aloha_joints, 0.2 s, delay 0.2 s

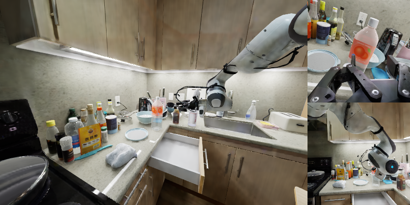R joints -16 24 -9 -112 122 125 23, 742 -182 253, 93 34 -17, 37 -88 29, 63. Camera 268 438 434, 76 -62 -21, -63 -77 3
[-0.272, 0.415, -0.163, -1.955, 2.125, 2.186, 0.409, 0.71]

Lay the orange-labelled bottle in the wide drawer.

[-0.215, 0.457, -0.103, -1.731, 2.160, 2.427, 0.810, 0.72]
